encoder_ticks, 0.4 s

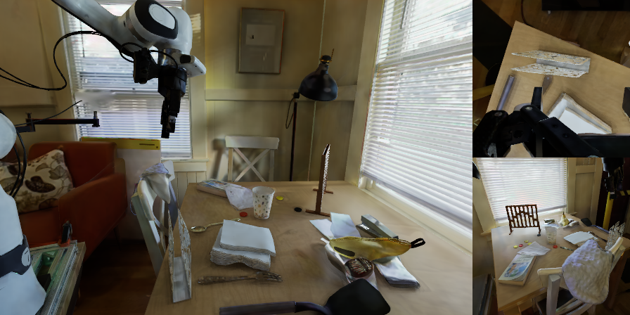R joints 3 -21 24 -131 -6 94 25, 344 128 352, -18 -34 -93, -6 94 -33, 74. Camera 263 -510 438, 39 89 -23, 92 -40 2
2077,1814,2318,563,1983,3116,2327,74

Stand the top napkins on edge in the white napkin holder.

2055,1944,2351,617,1904,3167,2422,69
